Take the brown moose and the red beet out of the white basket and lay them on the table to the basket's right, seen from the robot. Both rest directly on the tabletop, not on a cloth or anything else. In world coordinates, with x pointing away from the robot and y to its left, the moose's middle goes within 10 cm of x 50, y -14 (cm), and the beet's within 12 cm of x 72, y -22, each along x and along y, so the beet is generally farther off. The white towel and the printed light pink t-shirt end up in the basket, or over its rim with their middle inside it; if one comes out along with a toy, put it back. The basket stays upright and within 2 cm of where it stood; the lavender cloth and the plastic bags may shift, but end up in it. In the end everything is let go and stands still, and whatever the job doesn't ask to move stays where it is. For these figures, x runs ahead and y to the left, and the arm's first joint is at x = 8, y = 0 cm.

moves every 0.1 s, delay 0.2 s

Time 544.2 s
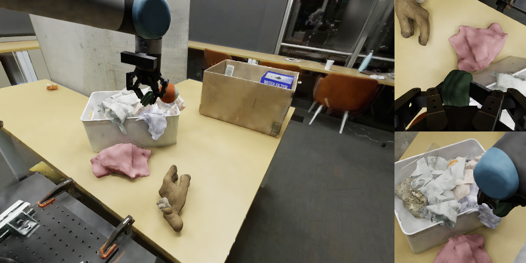C533 R469578401491600501402490517028

R603585476497508496490
R580567479497506497490
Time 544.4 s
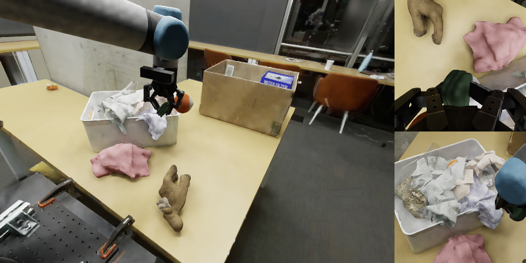C533 R482587400493600500403493521028

R609599461496509496490
R585580466497507497490
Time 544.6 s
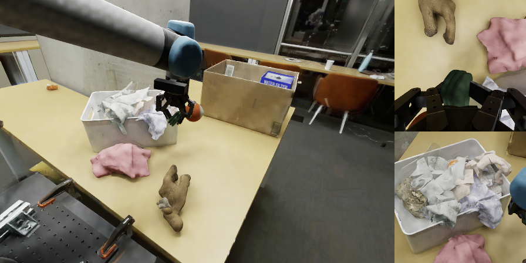C533 R492595398494600500403494524028

R593595454496508497490
R568572463497506498490
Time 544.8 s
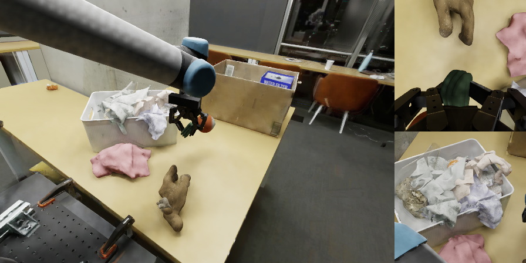C533 R504605395496600498404496527028

R559565464497506498490
R539544475498504499490
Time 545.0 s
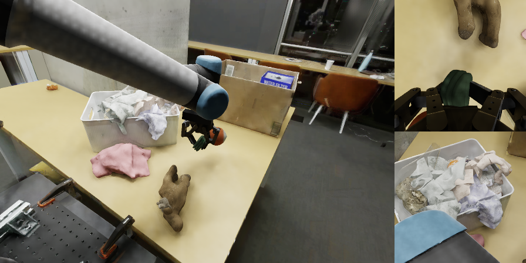C533 R515616390497600497405498530028

R525529484
R514516491
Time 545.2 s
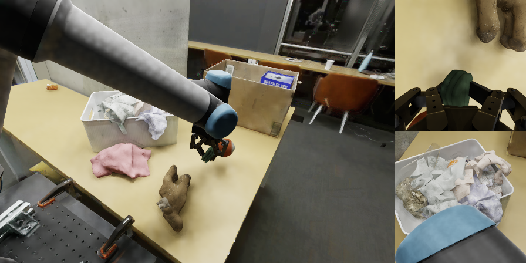C533 R522624385497600496405499532028

R507509496
R504505499
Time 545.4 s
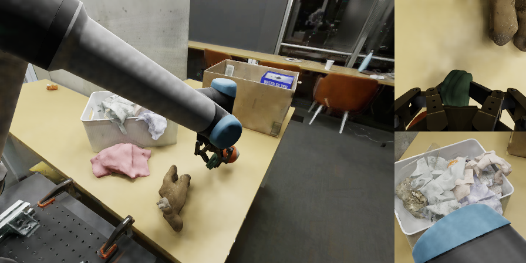C533 R526628383498600495406500534028

R502503500
R502502501
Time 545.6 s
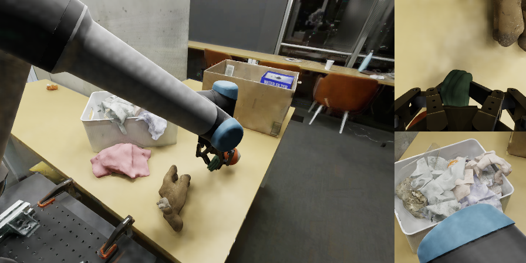C533 R526629382498600495406500534027

hold
hold
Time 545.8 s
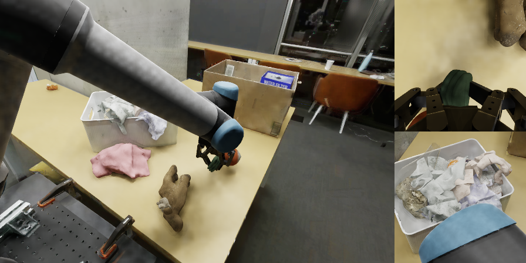C533 R527629382498600495406500534027

hold
R499505500
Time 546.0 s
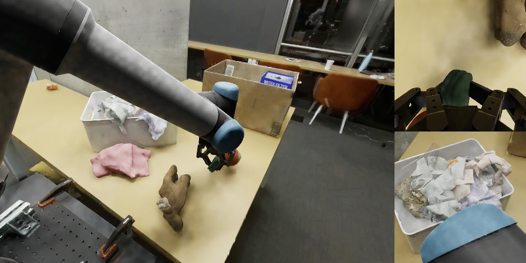C533 R527630382498600495406500534027

R499511500
R498517500
R498519500
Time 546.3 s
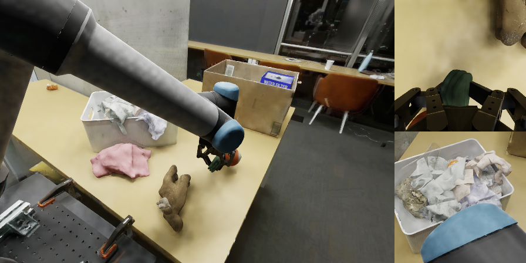C533 R527630382498600495406500534027

R498518500
R498516500
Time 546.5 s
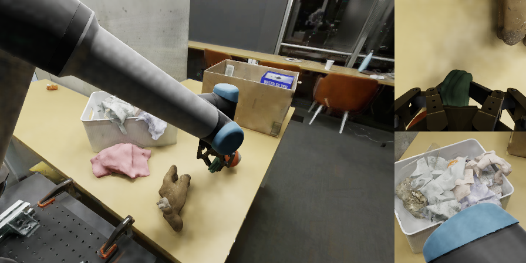C533 R527632382498600495406500534027

R497512500500500500532
R497508500500500500532
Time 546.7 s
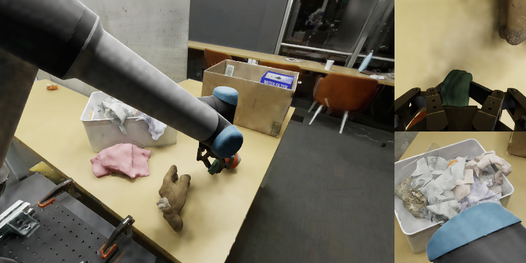C533 R527634383498600495406500534027

R497505500500500500532
R497503500500500500532
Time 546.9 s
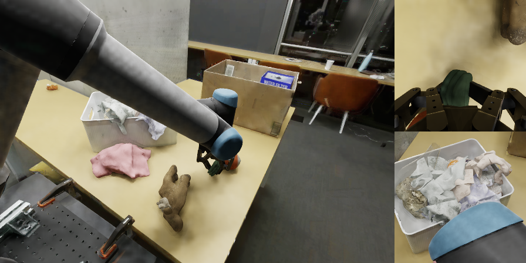C533 R527635383498600495406500534027

R497502500500500500528
R497502500500500500513
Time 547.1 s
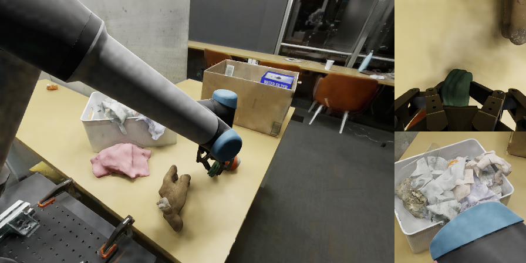C533 R527636383498600495406500534039

R498501500
hold
